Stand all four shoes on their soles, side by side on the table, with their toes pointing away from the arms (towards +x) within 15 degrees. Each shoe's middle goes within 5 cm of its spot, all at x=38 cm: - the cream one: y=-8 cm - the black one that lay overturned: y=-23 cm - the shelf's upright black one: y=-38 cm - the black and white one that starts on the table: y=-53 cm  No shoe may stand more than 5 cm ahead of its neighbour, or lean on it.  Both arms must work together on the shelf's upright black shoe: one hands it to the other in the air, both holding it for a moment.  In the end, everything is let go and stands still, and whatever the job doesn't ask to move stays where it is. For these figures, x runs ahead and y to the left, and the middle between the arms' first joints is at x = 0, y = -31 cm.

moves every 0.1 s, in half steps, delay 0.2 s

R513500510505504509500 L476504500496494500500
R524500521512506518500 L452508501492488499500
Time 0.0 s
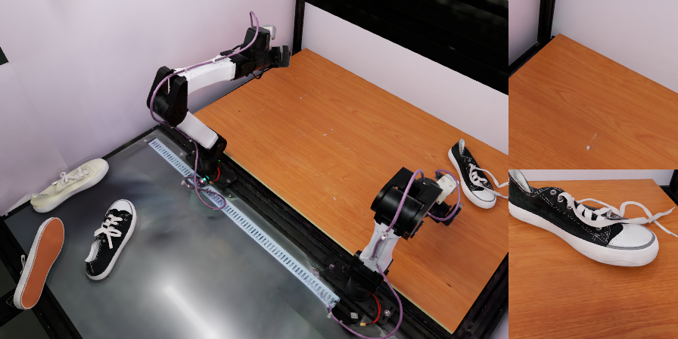C549 R642737425580528553556497417088 L519695542546537581588471463089

R551496544524516539500 L400516494483474499500
R574486565538524553500 L354522489476460496500
R590482574544534569500 L323528476470446494500
R588494569547538582500 L314540461465440491500
R575508559546542590500 L316556446460434491500
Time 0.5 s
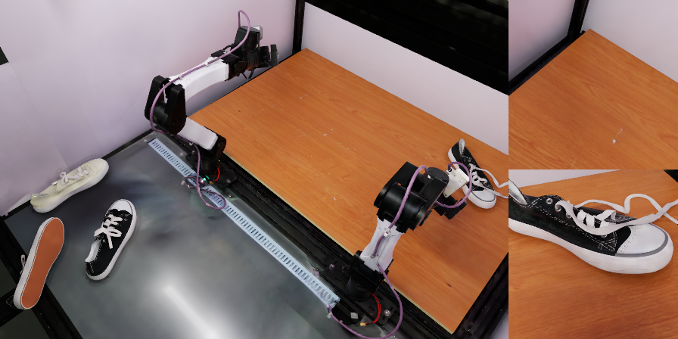C549 R649735432579535551549514414088 L504696542535542584592469477089

R565518552544544593500 L318566438458430491500
R554520545541548596500 L324568424457426488500
R549516543541552596500 L326568414459420489500
R541514537539556596500 L336564400460416487500
R534512532539558596500 L345560391463412486500
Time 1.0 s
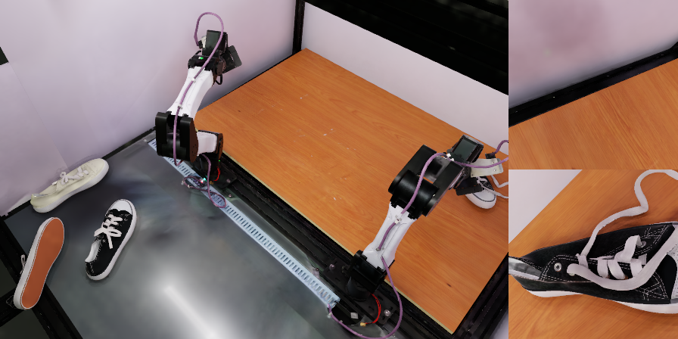C549 R667732447568558545506557418088 L463702533493557582587464533089

R524516526536560594500 L355554382465408485500
R519516521534562593500 L366544376469406486500
R510518513531564594500 L380536369471408487500
R502518510529564593500 L388528366472406490500
R492522499526566592500 L396520359474404491500
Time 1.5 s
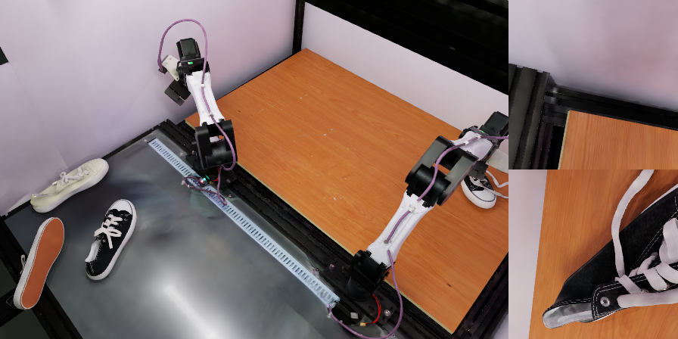C549 R676731456551575542455565438088 L436711515459573555552469579089

R483524493522564590500 L403514357474404491500
R475524487517554577500 L410510350474404489500
R472522484512544564500 L415504345475404491500
R470516483504530545500 L423502336475404491500
R478506486502518529500 L428500329477406492500
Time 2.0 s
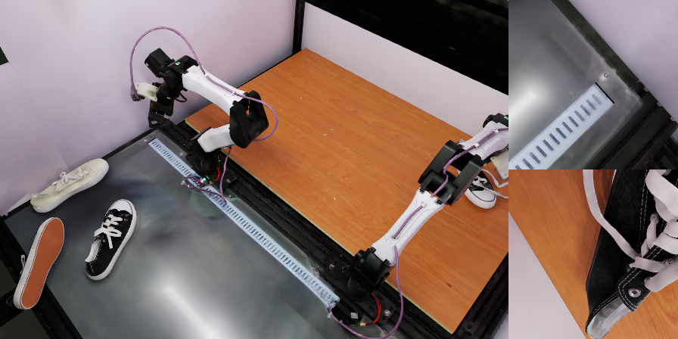C549 R679734460529586541414542472088 L415718489445583509490483598089

R484498491501510518500 L434496321478408495500
R489496491502506512500 L435494317479410498500
R494494493501504507500 L442492313480416502500
R496494494502502505500 L445492310481420505500
R498492495 L453498307479424508500
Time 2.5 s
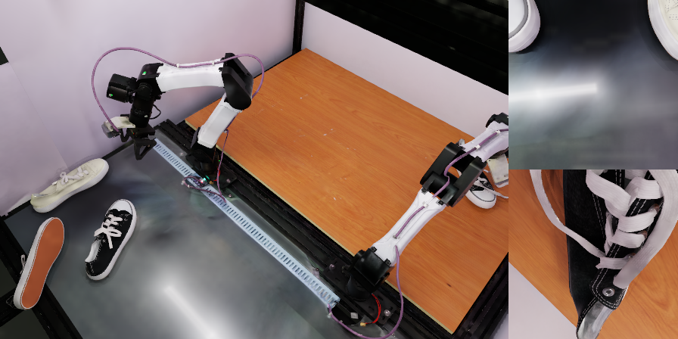C549 R676736458521590539407530481088 L403725456466588468433501574089

R500492496 L458500305480428511500
R501494498 L464502308479434513500
L470502308479438513500
L477498342479450513500
L485492374481462514500
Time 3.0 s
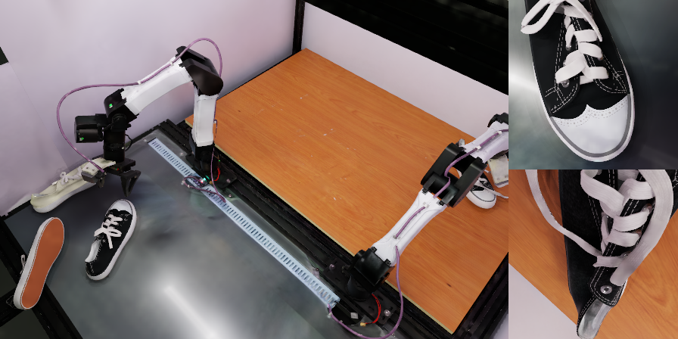C549 R675735457519590540406528482088 L396732417490586450405507531089

L490482424484476511500
L492474453485486509500
L493472471489490506500
L497476477489492504500
L498476480490492502500
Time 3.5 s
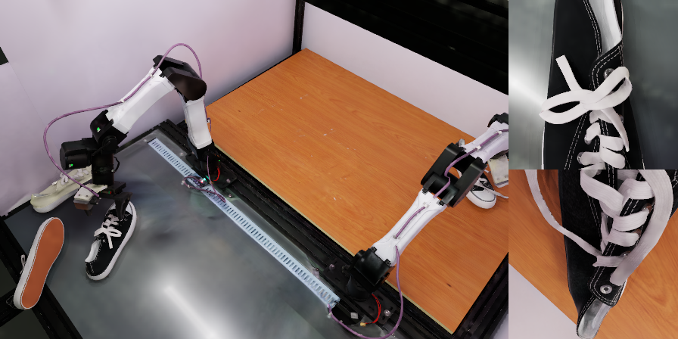C549 R675735458519590540406528482088 L394734404493583445402504517089

L498478480490492502500
L499480482493494501500
L501490487496494500500
L505498493
L505504498
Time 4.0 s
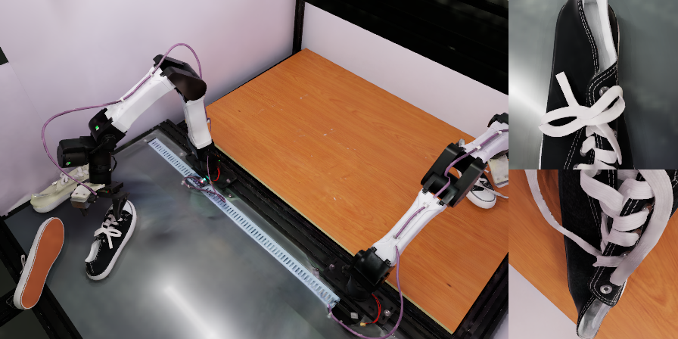C549 R675735458519590540406528482088 L393731402493581442401502515089

L504504502
hold
L503502503
L503502503
hold
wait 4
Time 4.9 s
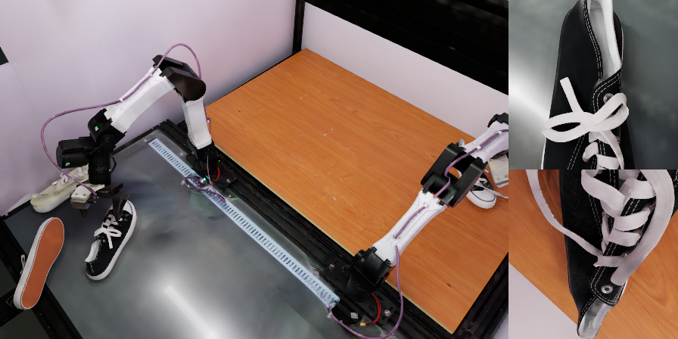C549 R675735458519590540406528482088 L394731401495581441401503513089

hold
hold
R498508514495498496481 L497518497500500500481
R496520529491496490481 L492534492500500500481
R501546544487496484489 L490564483500498500488
R504570561485494480500 L491594476
